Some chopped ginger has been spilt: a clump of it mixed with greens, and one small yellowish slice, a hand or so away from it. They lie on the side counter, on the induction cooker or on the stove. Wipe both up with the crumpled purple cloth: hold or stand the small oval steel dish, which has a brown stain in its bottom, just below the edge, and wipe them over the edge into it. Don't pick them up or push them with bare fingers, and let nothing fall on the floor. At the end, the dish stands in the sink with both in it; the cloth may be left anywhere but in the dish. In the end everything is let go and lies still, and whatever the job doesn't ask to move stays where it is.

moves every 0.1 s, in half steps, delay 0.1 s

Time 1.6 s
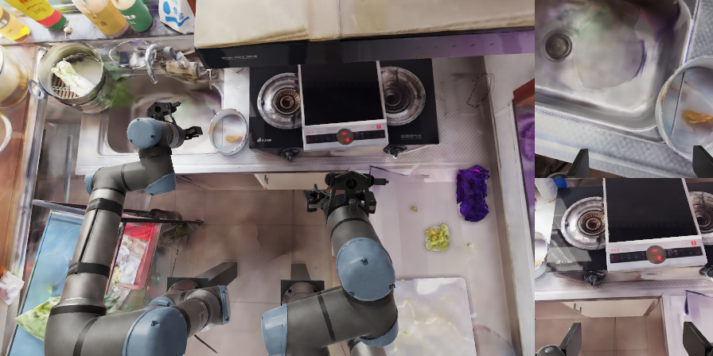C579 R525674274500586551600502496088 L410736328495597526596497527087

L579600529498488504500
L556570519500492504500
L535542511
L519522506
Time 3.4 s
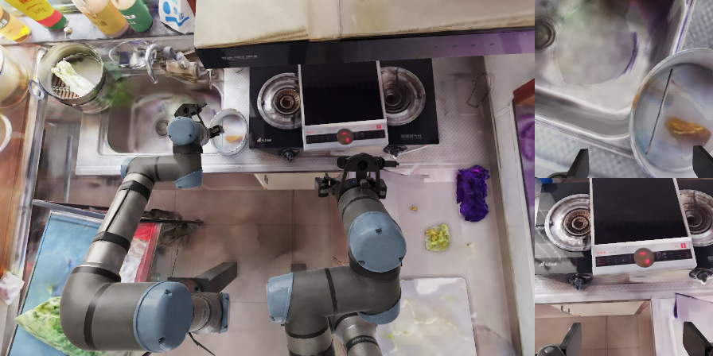C579 R534678282504588547600499495088 L421751332491597524595500533087

R668574584486504495500
R703594574486504497500
R740614561486504499500
R699596543490504499500
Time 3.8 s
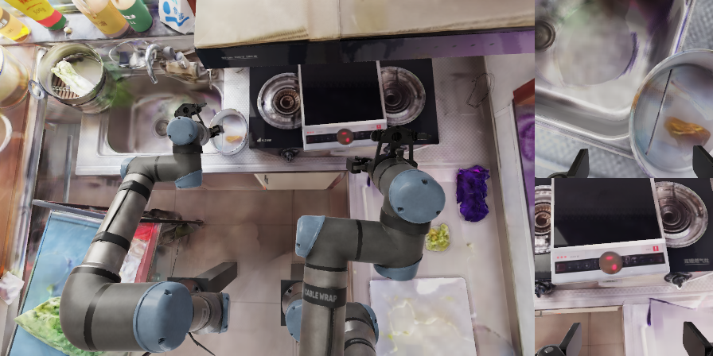C579 R556687294507591540600496493088 L421750332491597525595500533087

R741622527490504501500
R684594512492504501500
R728622494492504503500
R770650464492504503500
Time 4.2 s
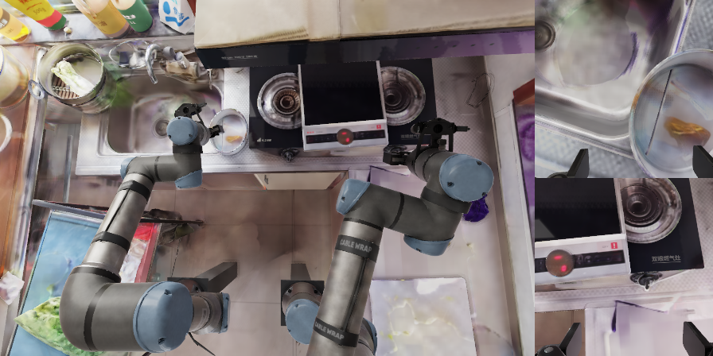C579 R582700298507593536600495492088 L421750332491597525595500533087

R724626464494504503500
R757652433496504504500
R688614443
R715638413498504504500
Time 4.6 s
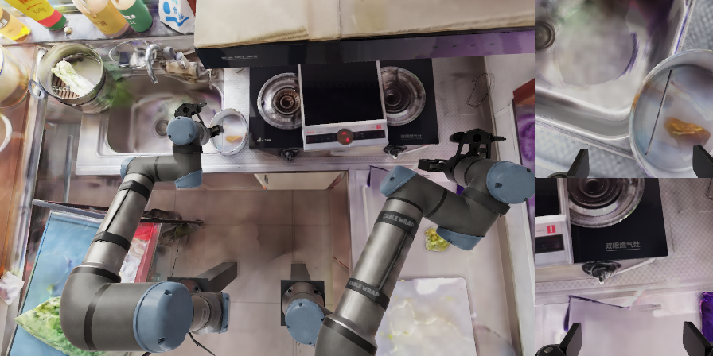C579 R611717294507594533599496490088 L421750332491597525594500533087

R660606430
R686632399
R697650372500504504500
R659622392
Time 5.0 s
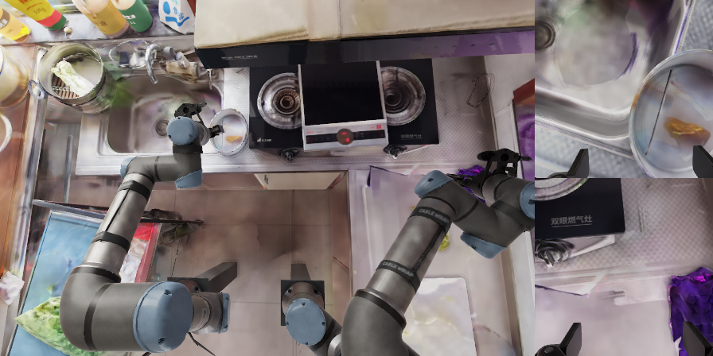C579 R633731285506594533599498489088 L421750332491597525594500533087

R661630373
R645626373502504504500
R630618376
R601596397
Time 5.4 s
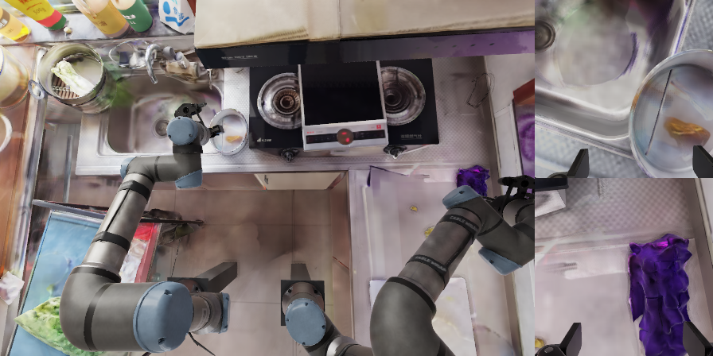C579 R653747270505594533599499488088 L421750332491597525595500533087

R568566428
R538540456
R520520476
R509510489
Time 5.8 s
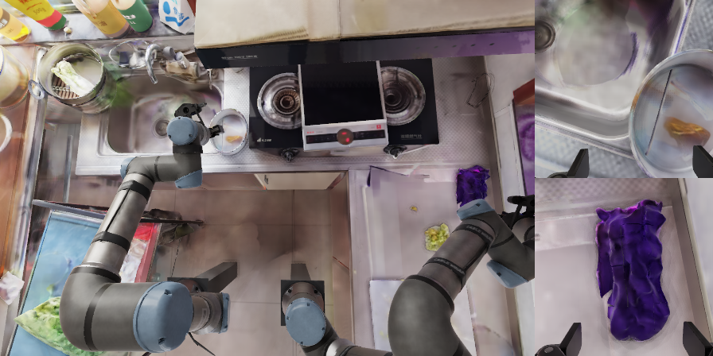C579 R663756260505594533599500487088 L421750332491597525595500533087

R506504495
R504502498
hold
hold
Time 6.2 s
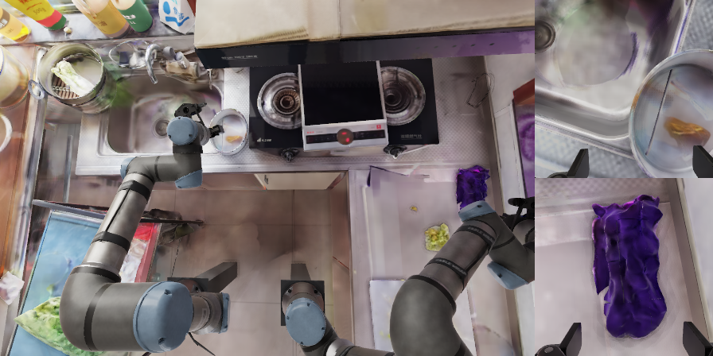C579 R664757259504594533599500487088 L421750332491597525595500533087

hold
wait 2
R503510506 L498512500500500500460
R505522510 L496522502500500500460
R507532515502498500500 L494534505500500500460
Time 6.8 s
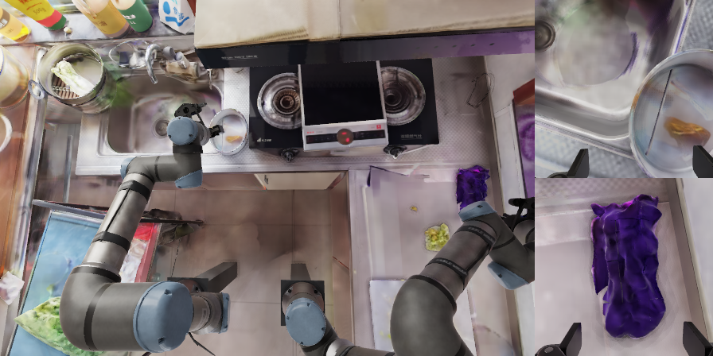C579 R664757259505594533599500487088 L421751332491597525595500533087

R510538517 L493540507
R512542521502496500500 L493544507500500500465
R512542521 L493546509500500500479
R512544521 L493546509500500500494
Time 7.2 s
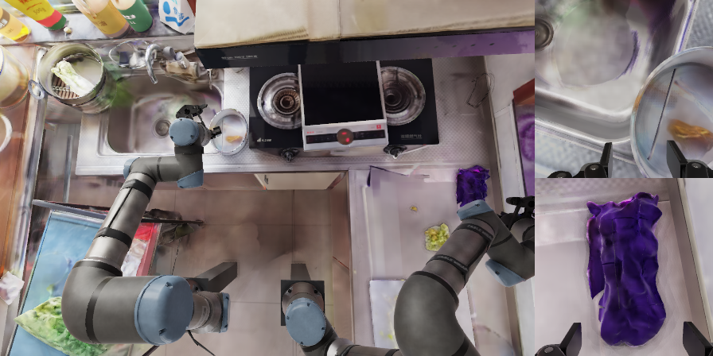C579 R665761261504594534599500487088 L421755333491597525595500533048

R512542519500496500500 L493544507
R509534515 L495534507
R505532516 L495532507
R503530514 L497532506
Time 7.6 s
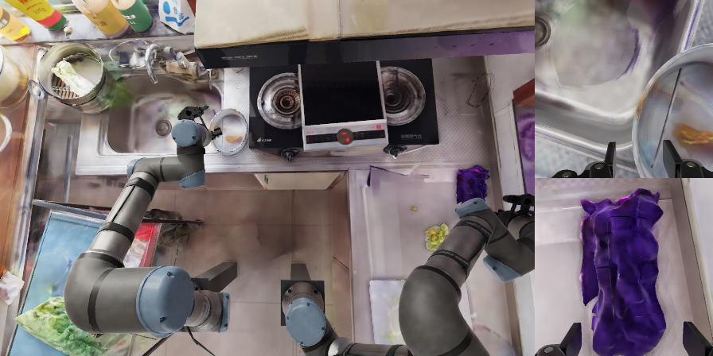C579 R667766263504594534599500489088 L420760334491597525595500533044

R501530514 L497532506
R501528512500498500500 L497530506
R499526512 L497528506
R499524512 L497526506
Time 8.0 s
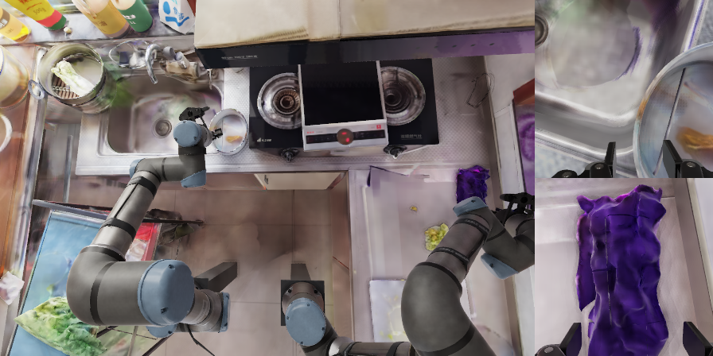C579 R667770264504594534599500489088 L420764335491597525595500533044

R499522510 L497524506
R499522510500496500500 L499522506
R499520508 L498520504
R499518508 L498518504
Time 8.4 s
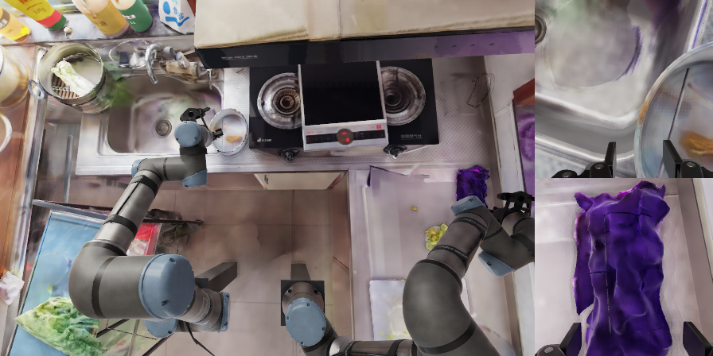C579 R667773265503594534599500490088 L419767336491597525595500533044

R499516508 L498516504
R499514508 L498514504
R499512506 L498514502
R501510506 L498512502
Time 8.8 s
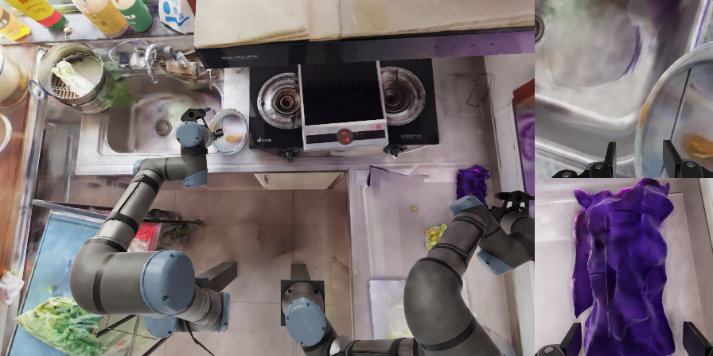C579 R667775266503594534600500491088 L419768336491597525595500533044

R501510506 L498512502
R501510506 L498510502
R498508504 L498510502
R498508504 L498508502
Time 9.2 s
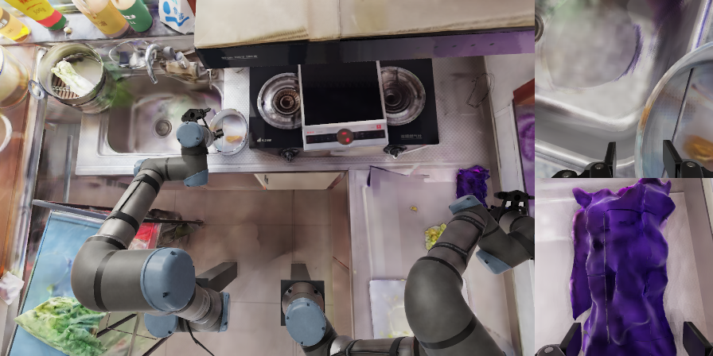C579 R667776266503594534600500491088 L419770336491597525595500533044

R498508504 L498508502
R498508504 L498508502
R498510504 L500508502
R498510504 L500510502
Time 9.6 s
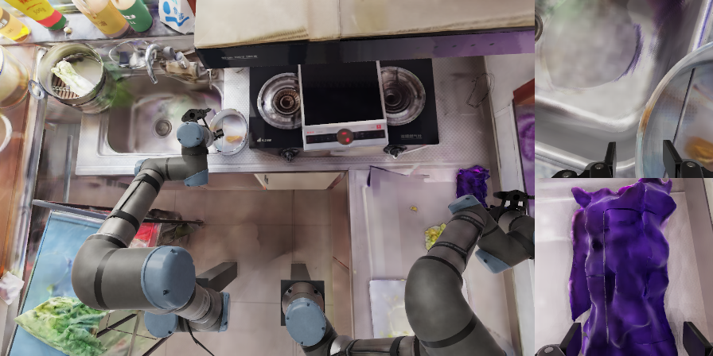C579 R667777267503594534600500491088 L419771337491597525595500533044

R498510504 L500510502
R498508504 L498510502
R498508504 L498508502
R498506504 L498506502
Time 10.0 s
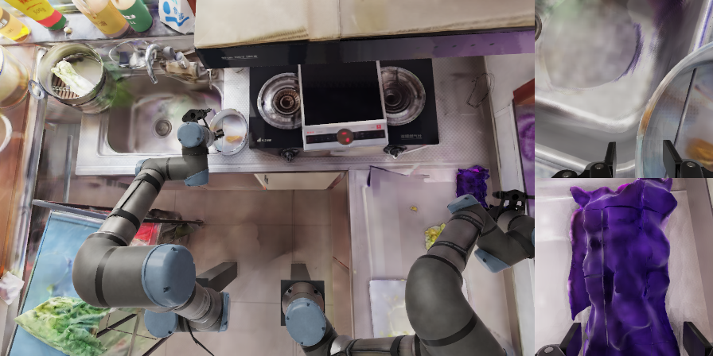C579 R667778267503594535600500491088 L419772337491597525595500533044

R498504502 L500502500
L500502500
hold
hold
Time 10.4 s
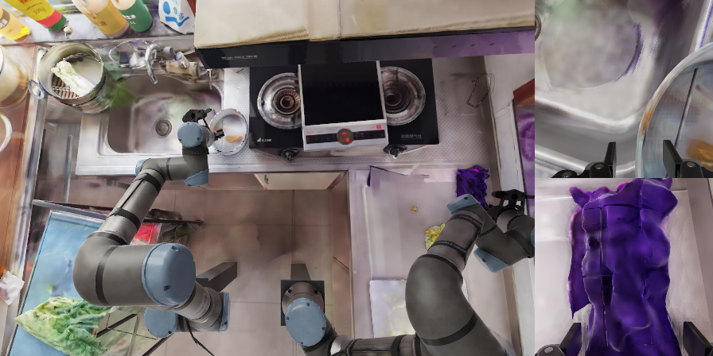C579 R667778267503594535600500491088 L419772337491597525595500533044

hold
hold
hold
hold
